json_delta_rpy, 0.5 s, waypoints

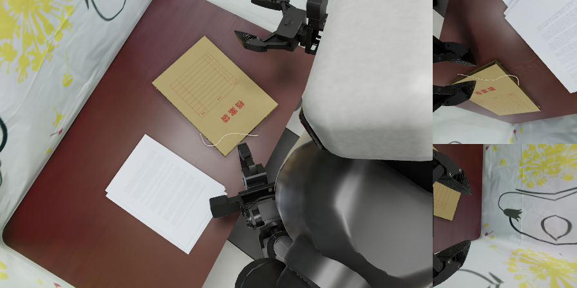R 376 -237 232, 95 14 -27, 14 -99 1, 92. L 181 10 45, 58 -46 -68, 53 -42 74, 31. Camera 158 168 920, 10 -14 -98, -81 -59 0

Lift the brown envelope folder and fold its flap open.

{"left": {"position": {"x": 7.9, "y": -3.4, "z": -16.1}, "rotation": {"roll": 0.6, "pitch": 0.5, "yaw": -0.1}}}
